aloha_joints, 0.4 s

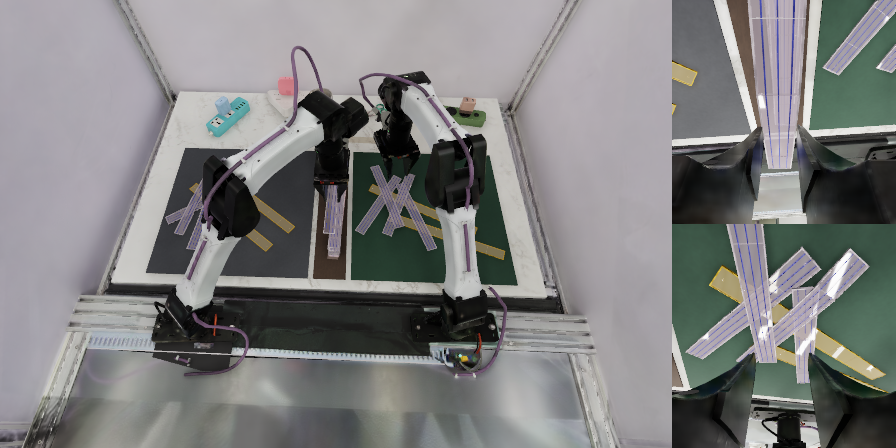R joints 15 134 127 -84 1 2, 399 -190 90, -2 0 -100, 25 -97 0, 44. L joints -45 133 135 -88 0 -40, 293 -17 133, 5 -5 -100, -8 -100 4, 27. Camera -199 -35 866, 49 1 -87, 1 -100 -1
[-0.784, 2.323, 2.363, -1.534, -0.008, -0.698, 0.32, 0.266, 2.338, 2.211, -1.468, 0.016, 0.038, 0.51]

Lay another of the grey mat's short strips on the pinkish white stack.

[-0.810, 2.410, 2.297, -1.463, -0.007, -0.737, 0.24, 0.266, 2.338, 2.211, -1.468, 0.016, 0.038, 0.53]
